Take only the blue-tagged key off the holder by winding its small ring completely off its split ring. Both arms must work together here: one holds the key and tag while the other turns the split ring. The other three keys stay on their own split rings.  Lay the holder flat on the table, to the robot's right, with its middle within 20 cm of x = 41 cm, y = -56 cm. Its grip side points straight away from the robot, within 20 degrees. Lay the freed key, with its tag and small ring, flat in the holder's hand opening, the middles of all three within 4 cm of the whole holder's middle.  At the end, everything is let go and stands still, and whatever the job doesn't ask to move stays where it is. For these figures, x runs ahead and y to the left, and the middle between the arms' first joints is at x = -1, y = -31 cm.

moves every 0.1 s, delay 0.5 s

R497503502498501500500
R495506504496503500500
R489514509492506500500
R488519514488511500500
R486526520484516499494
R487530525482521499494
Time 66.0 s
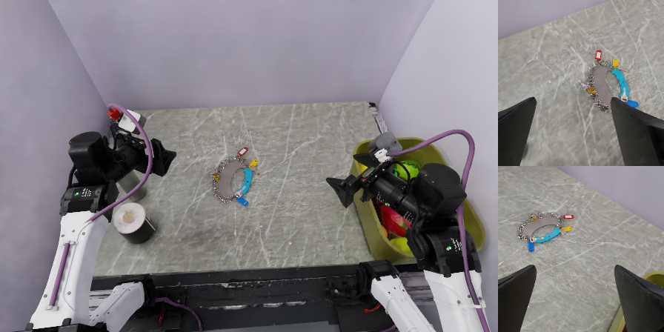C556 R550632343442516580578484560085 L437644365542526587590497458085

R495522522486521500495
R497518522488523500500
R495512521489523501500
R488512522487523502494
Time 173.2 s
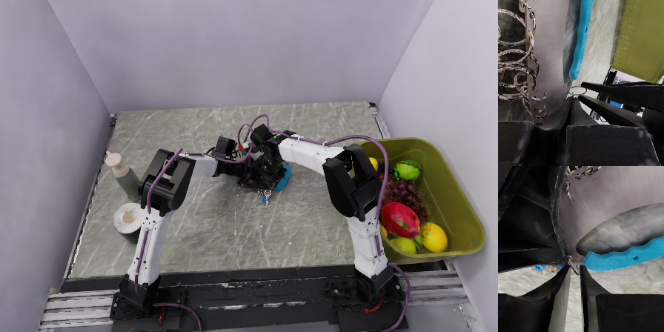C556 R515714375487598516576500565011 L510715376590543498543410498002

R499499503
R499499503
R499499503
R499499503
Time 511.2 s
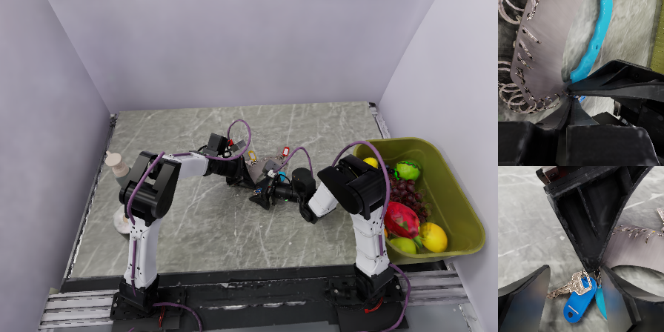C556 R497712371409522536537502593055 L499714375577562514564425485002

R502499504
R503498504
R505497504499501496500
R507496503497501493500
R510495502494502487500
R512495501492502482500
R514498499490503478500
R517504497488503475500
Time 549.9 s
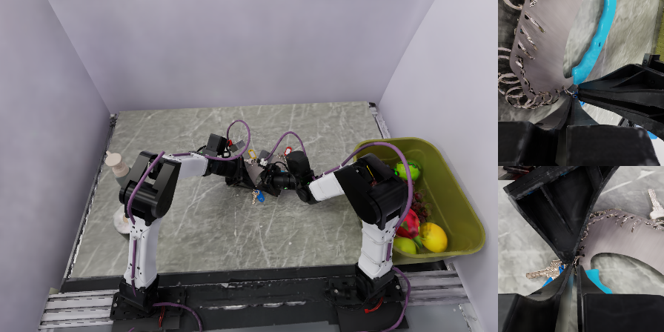C556 R501712376417544534538501593005 L499715376576563515564425485002

R499501497
R499500497
R499501497
R500500498
R500501498
R499501498
R499500497
R499500498
R500501498
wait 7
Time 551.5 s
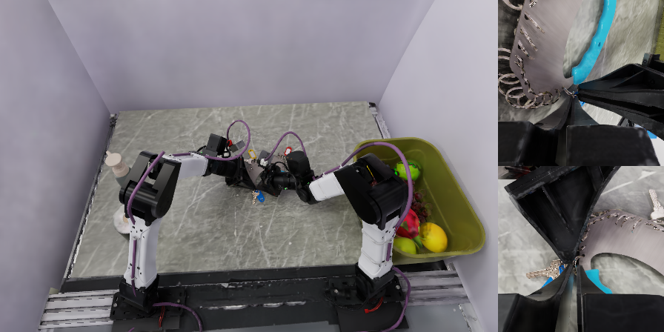C556 R501712376417544533537501593005 L499715376577563514564425485002

R500501500500501500514
R500501501
R501501502
R502501504500501500492 L499500502
R502501505501501500491 L499501502
R501501506501501500493 L500500502
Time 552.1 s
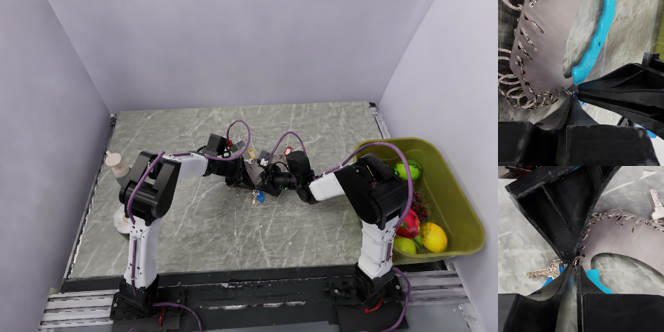C556 R501712376416544532537501593006 L499715375577563514564425485002

R502501508 L499501502
R502501509 L499500502
R502501510 L499500502
R502501511 L499501502
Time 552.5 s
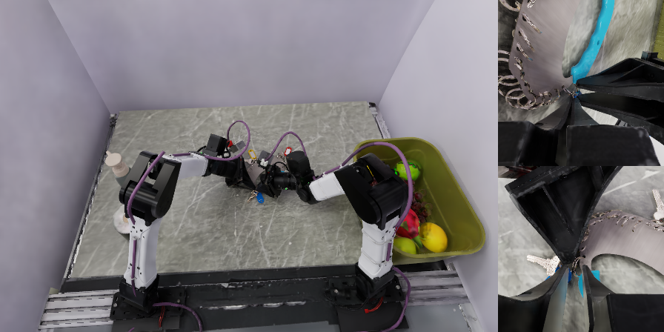C556 R501712375416544531535502594009 L499714375577562513564424485002

R503501510 L499501502
R502501510502502499500 L499501502
R503501510502503499500 L500500502
R503501510502503499500
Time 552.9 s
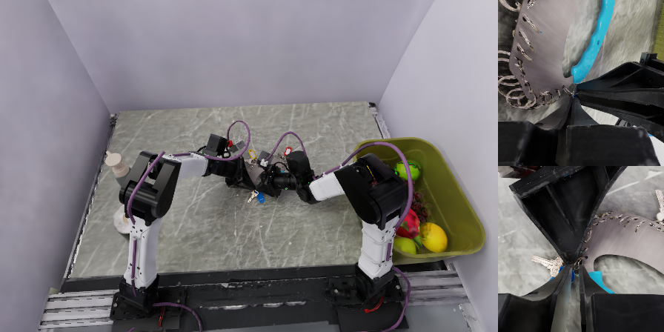C556 R501712375416544530535503594009 L499714375577562513564424485002

R503501510502503499500
R503500510502503499500
R503500509502502499500
R503500507
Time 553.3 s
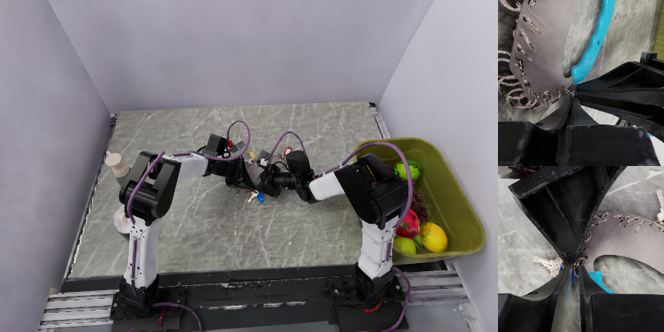C556 R501712375416545530535503594008 L499714375577562513564424485002

R502500504
R502500503
R502500503
R502500503
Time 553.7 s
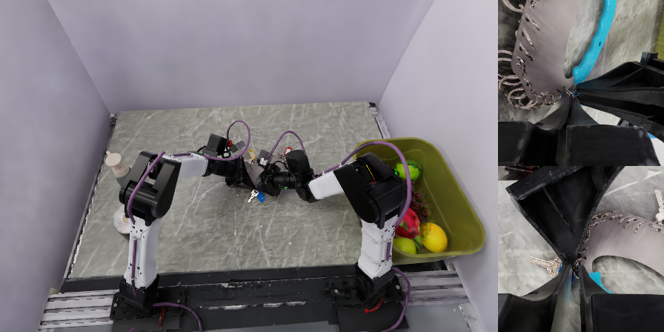C556 R500712376416544530535503593008 L499715376577563514564425485002

R502500502
R502500502
R502500502
R502500502
R502500502
R501500502
R501500502
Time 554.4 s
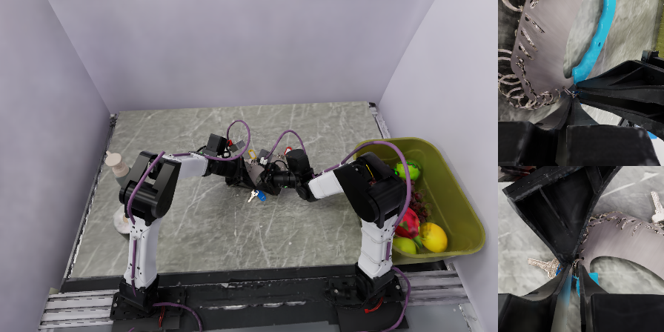C556 R501712377416544531536502593008 L499715376577563515564425485002

R501500502
R501500502
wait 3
L500500498
L500500499
R501499502 L500499500
R502499502 L500499501
R502499503 L500499502
R502499502 L500499502
R502500502 L500499503
R502501501 L500500502
R503501500 L500501502
R502503498 L500502501
